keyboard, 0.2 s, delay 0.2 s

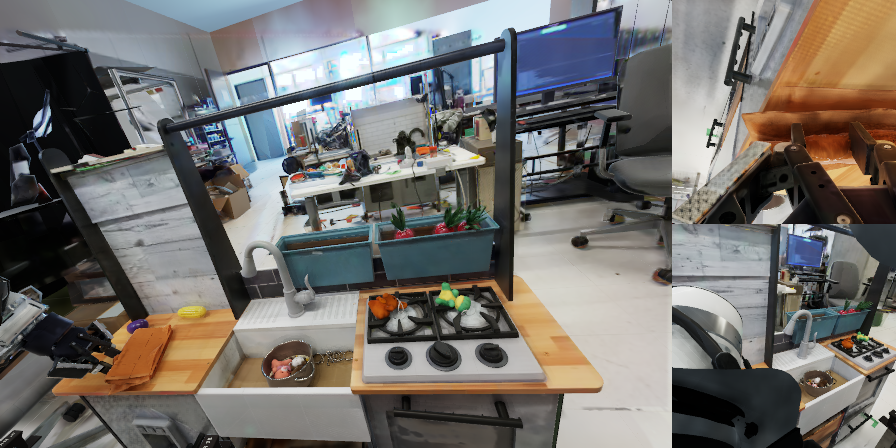R -606 409 449, 49 86 13, -26 0 97, 39. Camera 453, -8 38 92, 98 21 0

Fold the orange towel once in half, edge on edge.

> a1 f1 s1 j1 z27
